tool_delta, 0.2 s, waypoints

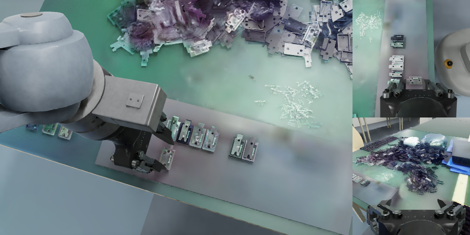R 327 535 -19, -16 58 80, 98 0 20, 103. L -65 673 137, 30 95 -9, -28 0 -96, 37. Camera 697, -7 96 28, 100 7 0

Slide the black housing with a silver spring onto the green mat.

L470499490500500500495
